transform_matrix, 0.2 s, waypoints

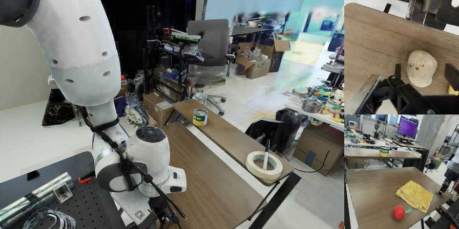R 434 -92 31, -1 0 -100, -27 96 0, 65. Camera 286 -435 649, 44 73 -52, 85 -52 0
matrix: -0.962 -0.273 -0.008 0.434 -0.273 0.962 0.002 -0.092 0.007 0.004 -1.000 0.031; gripper: 0.065

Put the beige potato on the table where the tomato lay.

matrix: -0.962 -0.274 -0.007 0.433 -0.274 0.962 0.003 -0.092 0.006 0.005 -1.000 0.092; gripper: 0.068
